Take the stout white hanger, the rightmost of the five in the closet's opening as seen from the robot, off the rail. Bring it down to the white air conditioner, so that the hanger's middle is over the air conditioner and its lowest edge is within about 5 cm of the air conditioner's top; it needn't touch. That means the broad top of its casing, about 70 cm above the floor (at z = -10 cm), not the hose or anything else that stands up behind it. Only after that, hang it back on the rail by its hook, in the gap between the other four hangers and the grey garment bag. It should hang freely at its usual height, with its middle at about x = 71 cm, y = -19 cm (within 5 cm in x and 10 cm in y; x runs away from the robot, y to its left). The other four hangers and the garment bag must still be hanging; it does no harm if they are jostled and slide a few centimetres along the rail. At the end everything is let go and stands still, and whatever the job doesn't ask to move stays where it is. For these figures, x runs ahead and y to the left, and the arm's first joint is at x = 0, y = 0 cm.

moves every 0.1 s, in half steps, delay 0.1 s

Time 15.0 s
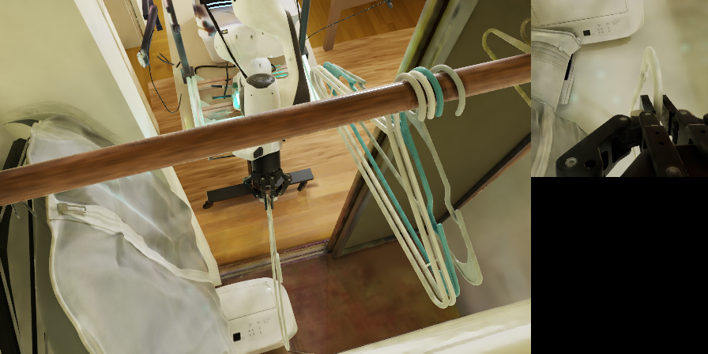C565 R502766348505581441600500508009e492663485

R481684465508504502491
R478682462506504501491
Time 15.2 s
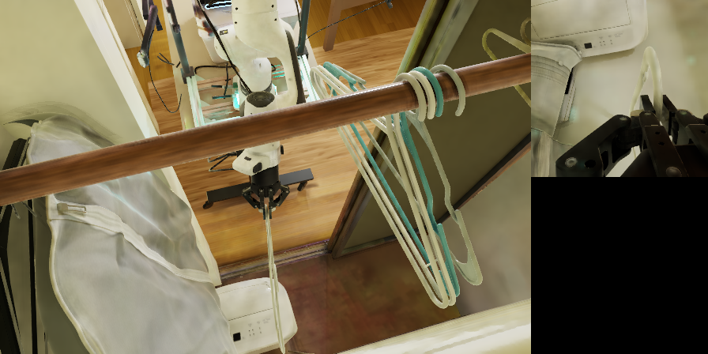C565 R501779346504582443600500506009e493664472

R467678456506504501491
R453674451504508501491
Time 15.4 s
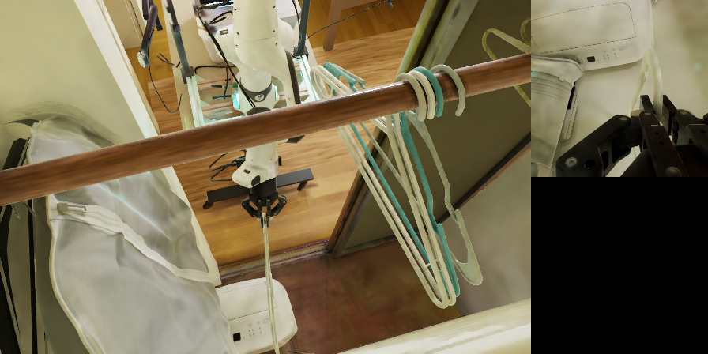C565 R498793344502584445600501506009e493667459

R447666452502510498491
R451658452502510500491
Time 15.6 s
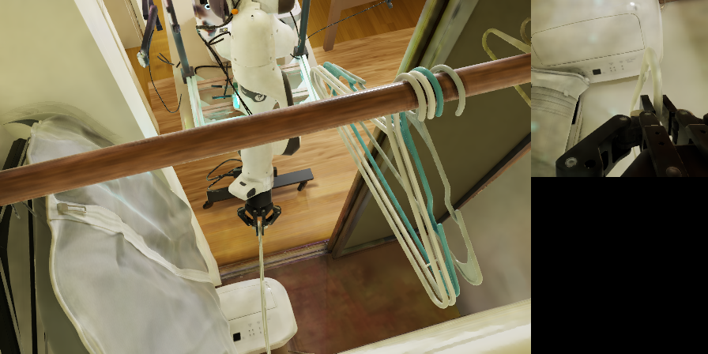C565 R494805341501585447600500502009e492673447

R464638459500508500491
R473620465
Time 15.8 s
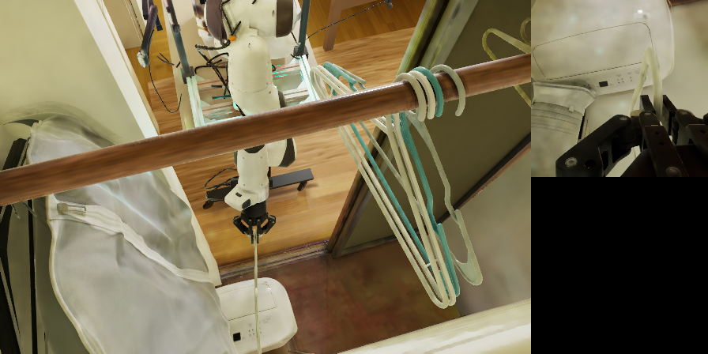C565 R490817339500585448600500500009e491679436

R483598474
R488584481
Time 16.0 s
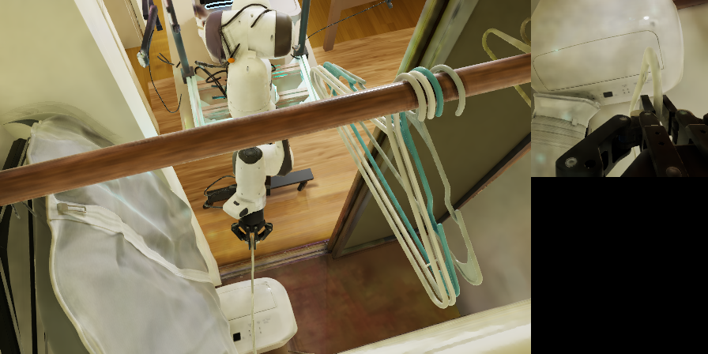C565 R489826337499585448600500499009e491685429

R493568486
R496558489
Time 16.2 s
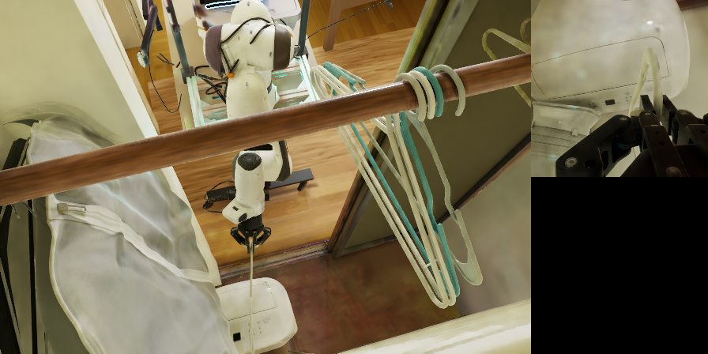C565 R488832336499585448600500499009e490690424

R498534491
R499516494
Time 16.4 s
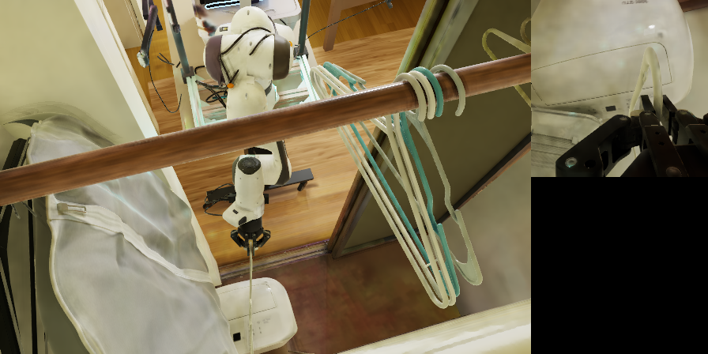C565 R488836335499585448600500499009e490694421

hold
R498492500
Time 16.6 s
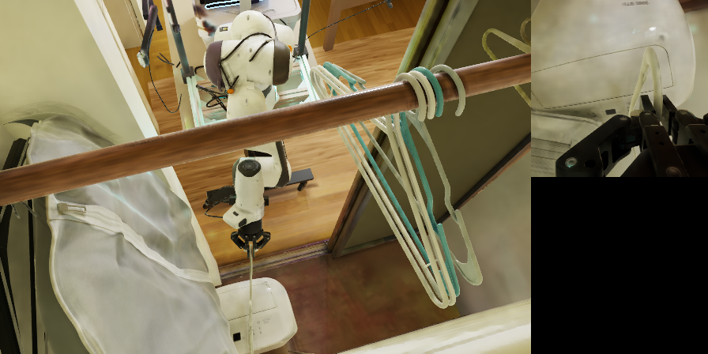C565 R488838335499585448600500499009e490695420

R500490502
R499490504
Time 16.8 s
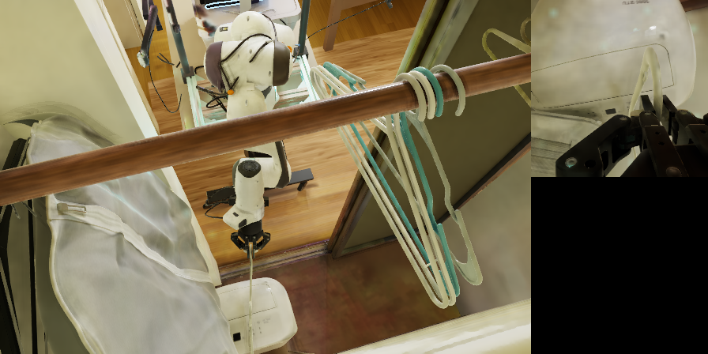C565 R488837334499585447600500498009e490695420

R499492506
R499494506
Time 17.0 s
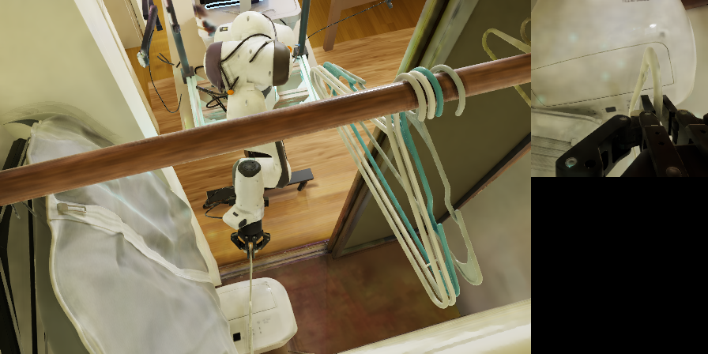C565 R488837334499585447600500499009e490695420

R500494508
R500496508
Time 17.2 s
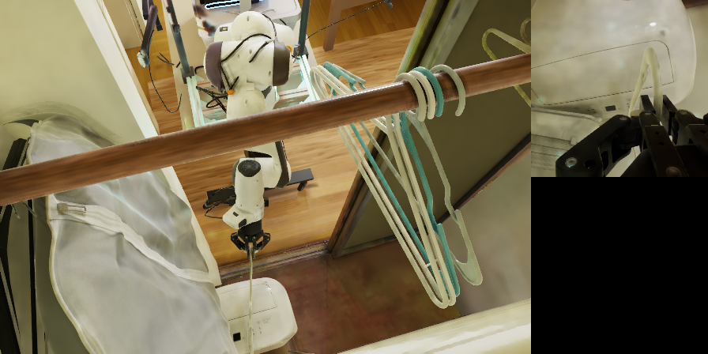C565 R488837334499584446600500499009e490695420

R500496508
R500496508
